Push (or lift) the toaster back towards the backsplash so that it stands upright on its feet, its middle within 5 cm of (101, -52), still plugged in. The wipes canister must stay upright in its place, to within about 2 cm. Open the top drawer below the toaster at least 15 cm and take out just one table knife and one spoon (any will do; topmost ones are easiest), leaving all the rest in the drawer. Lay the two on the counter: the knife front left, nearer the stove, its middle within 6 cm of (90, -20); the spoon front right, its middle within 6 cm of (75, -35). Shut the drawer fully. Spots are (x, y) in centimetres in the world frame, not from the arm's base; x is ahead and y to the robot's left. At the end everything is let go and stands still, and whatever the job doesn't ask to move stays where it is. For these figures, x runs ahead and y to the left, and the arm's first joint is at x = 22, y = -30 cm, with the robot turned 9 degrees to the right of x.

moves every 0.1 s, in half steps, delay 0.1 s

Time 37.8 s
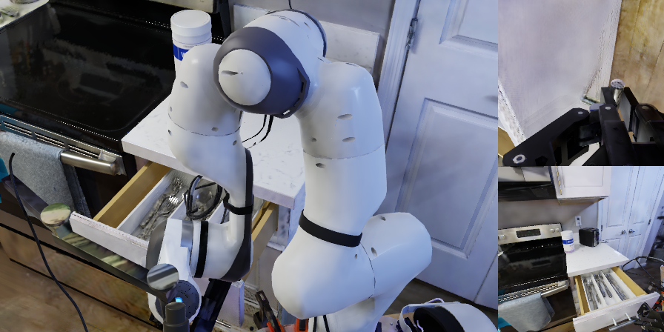C542 R458747418480577560462551422012e512589400

R487510474493500501513
R488508471493500501512
R490504475
R499480470493510508500
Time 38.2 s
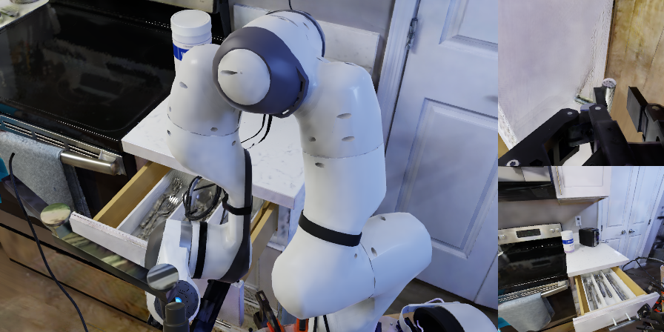C542 R457748416479578559462549422025e512589400

R505458458490516516500
R503440459482532532500
R502424468477544549500
R508416484476554557500
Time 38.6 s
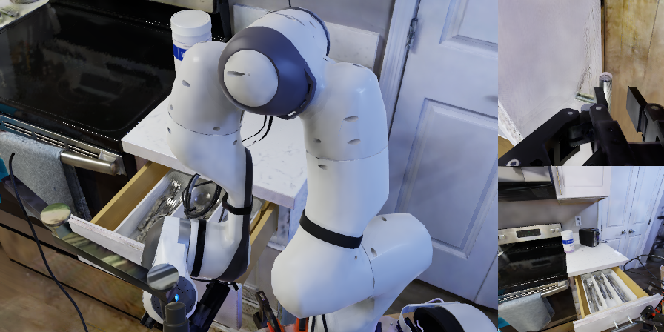C542 R455745412477581555449538423024e514587396

R515412506477560559500
R521408524474564548500
R527406535471568538500
R529420541477552516500
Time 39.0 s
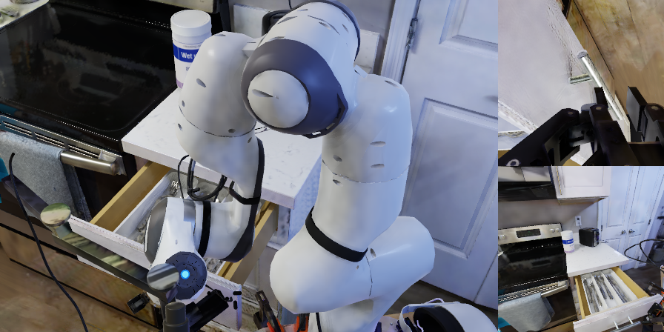C542 R453736409471582549424510436024e520581383

R532438541482538499500
R533458535484522487500
R533470532485514481500
R535478531485510478500
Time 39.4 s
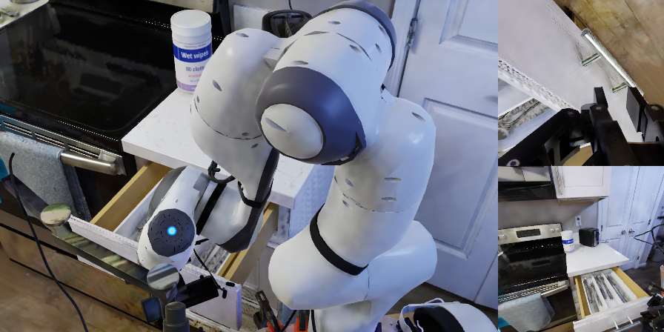C542 R454726413479588542410499457024e526578370

R536480530485508478500
R547476544473512463500
R559472555462514446500
R583478580454532447500e518498539
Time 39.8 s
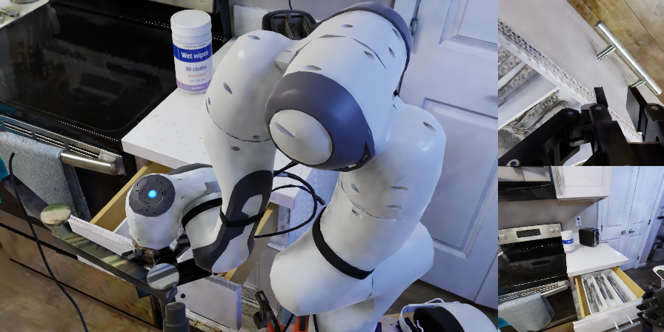C542 R457723419490593534407504464024e529577368

R597486597444550455500e499502564
R599502603451564480500
R595522608464574503500
R596540603476580514500
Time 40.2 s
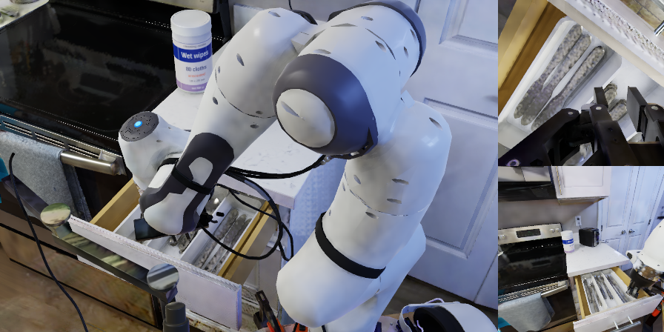C542 R469719435511598515401513488024e532577372

R599544600481582518500
R584538594486576521500
R574532587489570519500
R546524555491546512500
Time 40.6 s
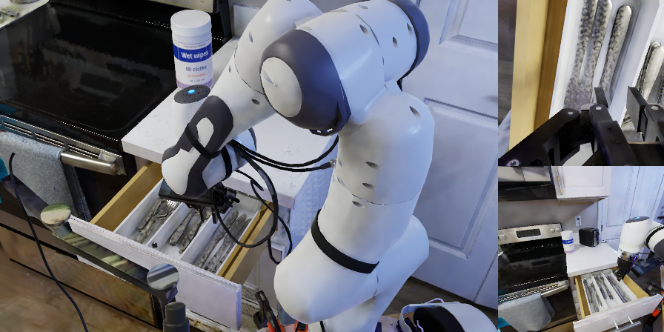C542 R483724451504600503404503529024e532578381

R523518525493524508500
R505512503495510504500
R501510494
R501508492
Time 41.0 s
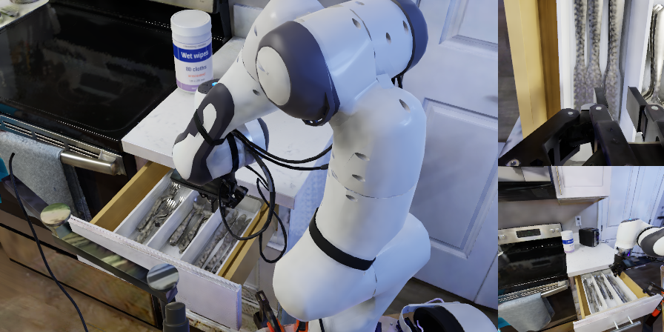C542 R487725457500600502410499543024e531579385

R501506492
R502506493
R502506493
R502504493
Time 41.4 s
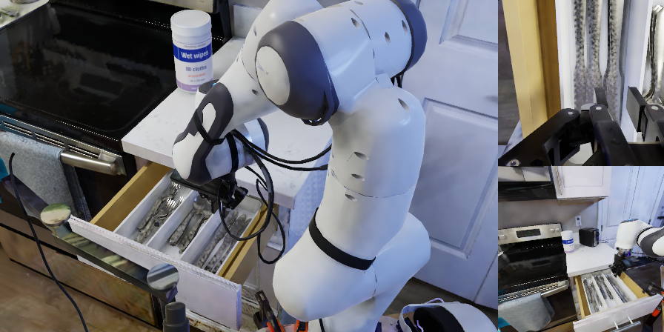C542 R487726457500600501410499544024e531579385

R502502496
hold
hold
hold
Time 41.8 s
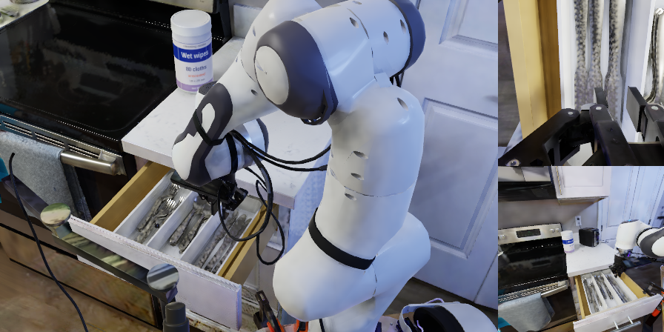C542 R487726456500600500410500544024e531579386

hold
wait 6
R504534502499500498500
R507570502498500497500
R512610503498500494500
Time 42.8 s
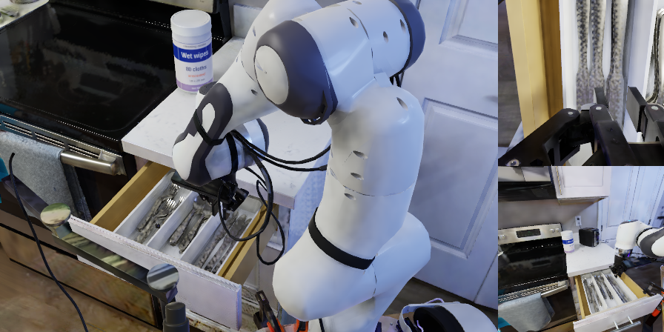C542 R488727456500600499410501544024e530580387

R512642509498500494500
R509634511
R504614515
R499574518
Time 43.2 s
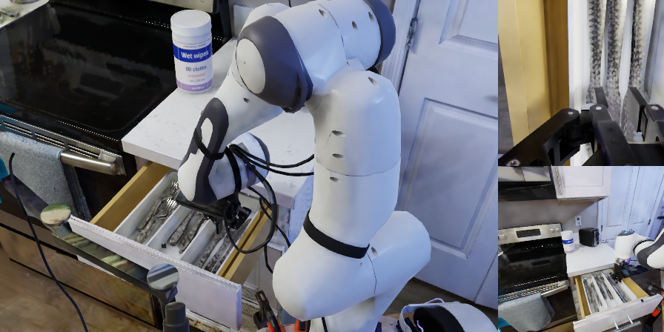C542 R490743454503600496410504543024e525584399

R498540520
R496518518506502498500
R498506517506502498500
R500504513506502498500
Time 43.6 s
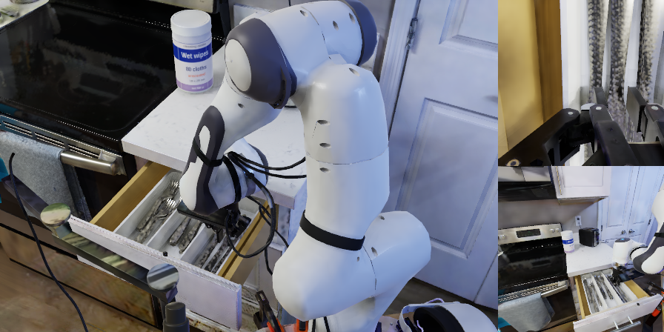C542 R490750455503600495410505543024e521589406

R499504508506502498500
R499506506
R498506501
R499506498
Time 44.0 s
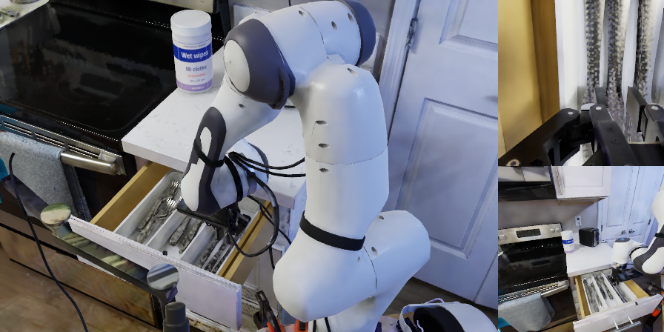C542 R490750457504600497410505544024e521589406

hold
hold
hold
hold
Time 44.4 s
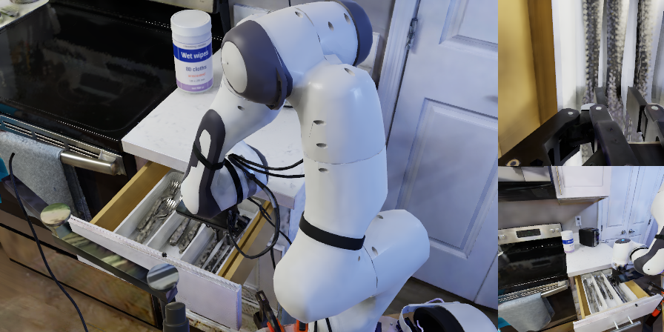C542 R490750457504600498410505544024e520589407

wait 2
R500500500
R501504502
R501506502
R501510502
R501512502
R501514502
R500514503
R500514503
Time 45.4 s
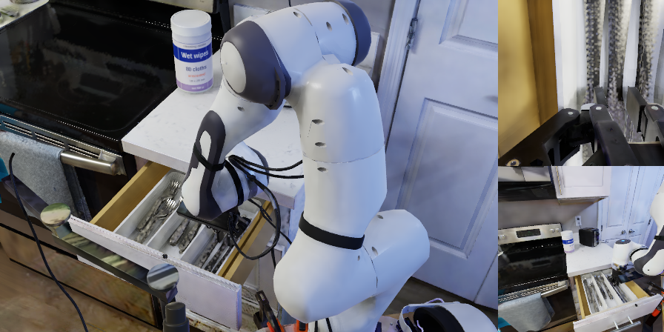C542 R490752456504600498410504544024e520590407

R497512500
R496512498
R495510494
R494508489
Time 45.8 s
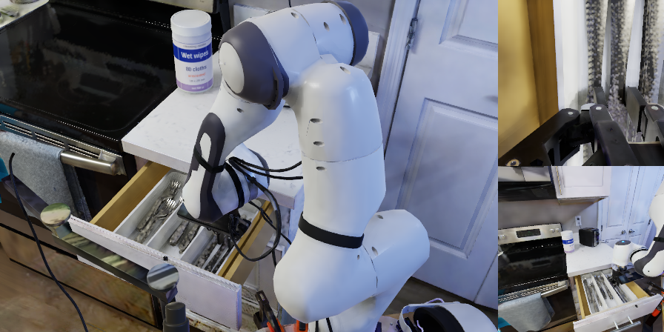C542 R490753456504600498410504544024e519591408

R495506491
R497504492
R499504493
R499504493
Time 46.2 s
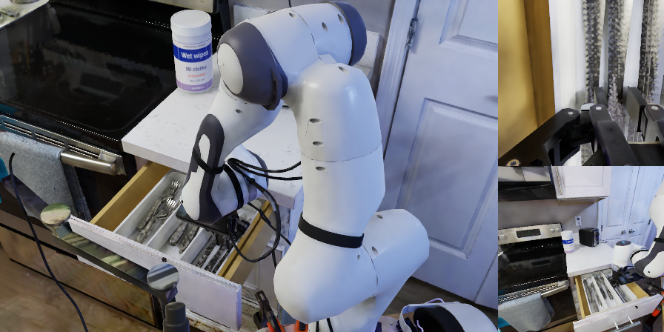C542 R489753456504600498410504544024e519591408

R501504494
R501504494
R501504494
R501504494
R501504494
R501504494
R501504494
R501504494
R501504494
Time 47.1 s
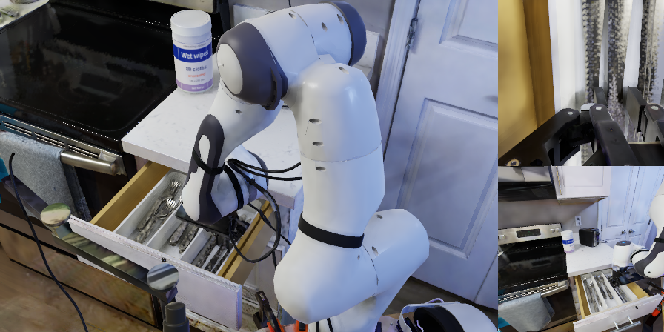C542 R489753456504600499410504544024e519591408

R501504494
R502504496498500501490
R502504496498500501490
R502504496497500500479
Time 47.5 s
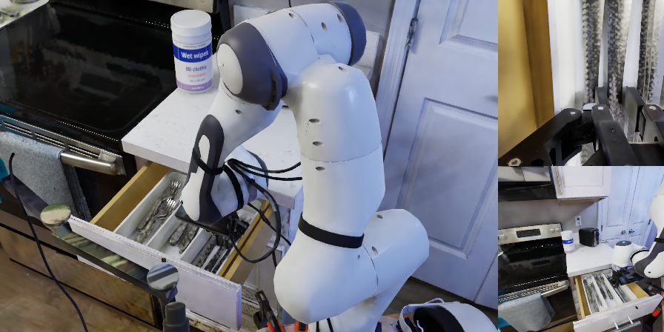C542 R489753456504600499410504544020e519591408

R502504496497500500482
R502504496497500500482
R502504496497500500482
R502500496
R502498496
R502476496
R502454496
R498416494486500508490
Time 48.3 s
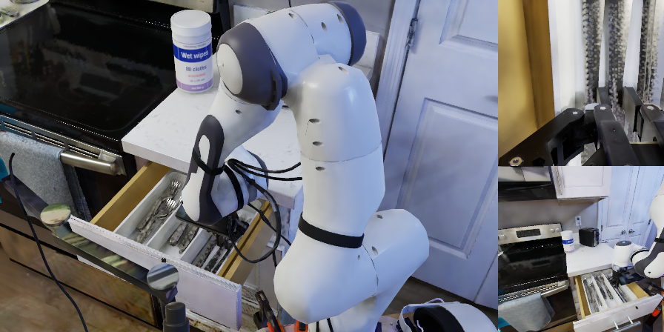C542 R489753455504600498410504544018e519590408

R494376499475500517490
R493350508471498525490
R494340518473498527490
R494374518483496521490
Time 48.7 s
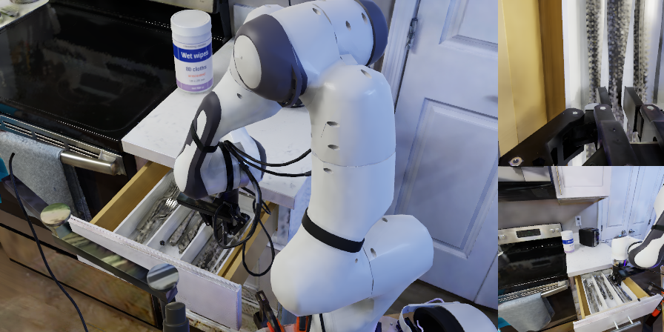C542 R489743453498599485411505545018e525586403

R491414515493496513490
R491448507499496508490
R488466504499498506490
R491472507
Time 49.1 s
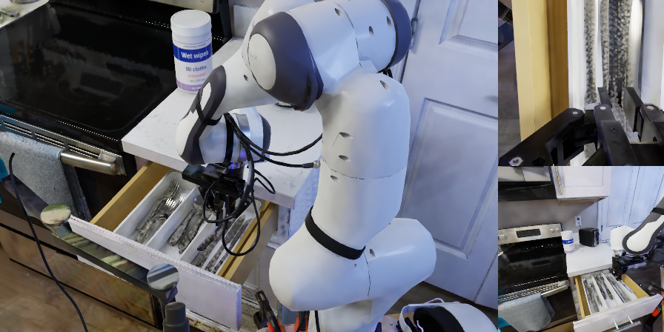C542 R489733454493598480410502544018e529582396

R495472509
R496472511
R496474511
R498482507
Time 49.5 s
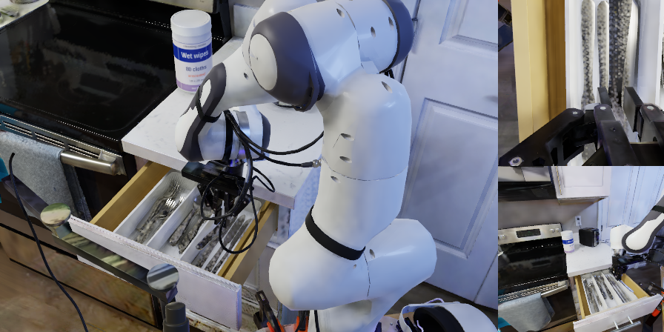C542 R488731454491597479410501544018e530582395

R498492501
hold
R500506497
R502506499
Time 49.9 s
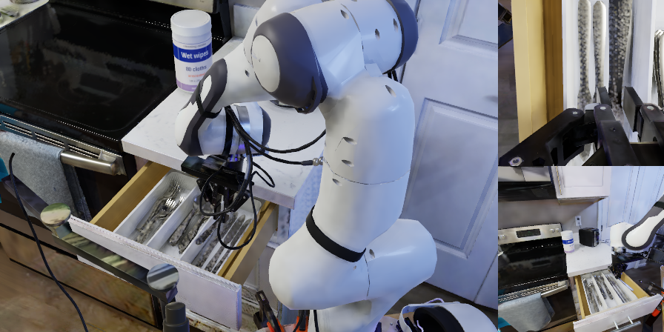C542 R488729455490597480410500544018e530581393

R502506499
R502506499
R502506499
R502506499
R502506499
R500506500
R501504502
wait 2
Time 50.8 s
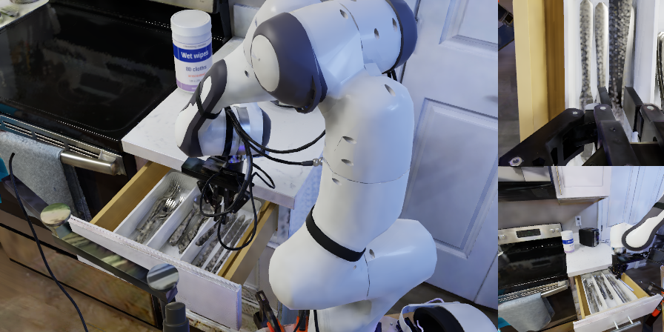C542 R488730454491597479410501544018e530581394

hold
hold
hold
hold
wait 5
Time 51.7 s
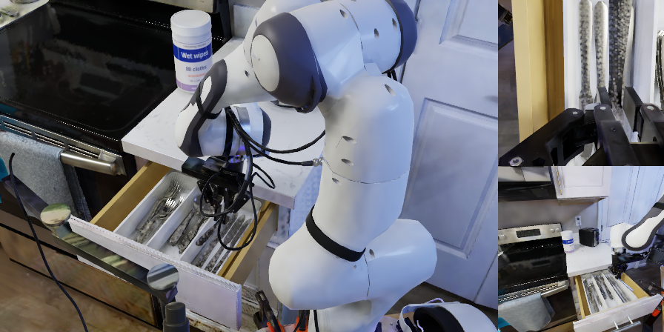C542 R488730455490597479410500544018e530581394

hold
R481492472498500501490
R458484444
R433470408496500501490
R417456382
R416418400506500495490
R423384428514500492490
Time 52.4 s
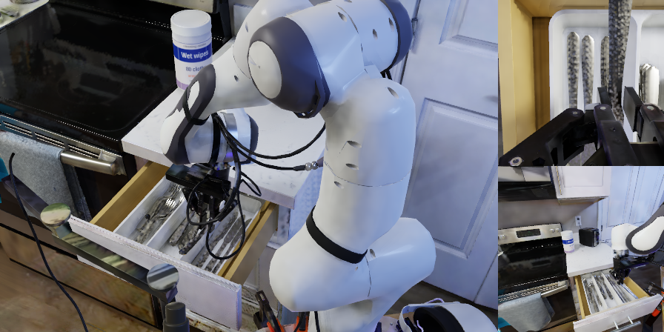C542 R478728445489597478410500543018e529580389

R437356468523502487490
R450342498530502484490
R464352538529504482490
R469368568528504483490
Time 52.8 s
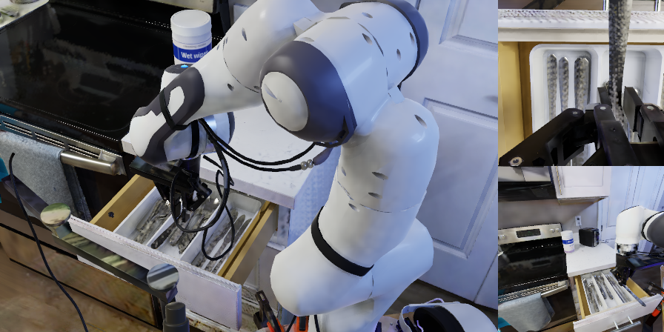C542 R466711442493599489409499542018e531577375

R486416602517504486490
R502458628510504490490
R515496646501502492490
R518518656495502494490
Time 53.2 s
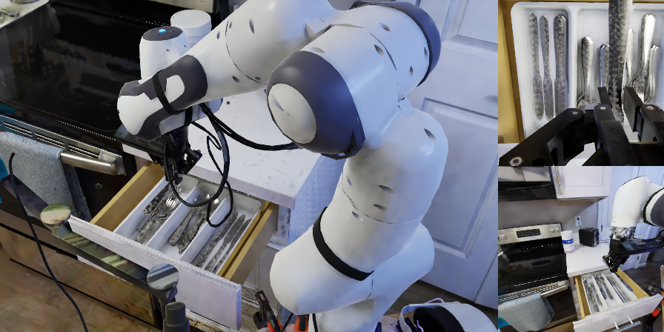C542 R464696456498600502410497543018e532577372

R516530660493502495490
R512532661492500496490
R509530661492498496490
R506526660492496496490
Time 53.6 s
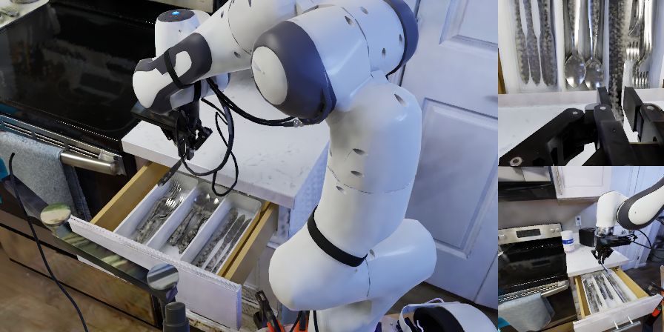C542 R468699480498600503411497545018e529580389

R506524660493496495490
R508524662495496497490
R507528655495496497490
R507534647495496497490
